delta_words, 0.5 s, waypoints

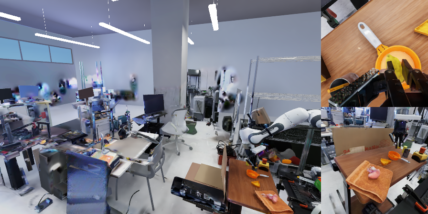R 821 796 1160, 24 93 -27, -88 8 -48, 19. Camera 888, 0 22 98, 100 0 0

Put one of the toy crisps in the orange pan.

R down 41 tipnear 2 cw 1 close 19
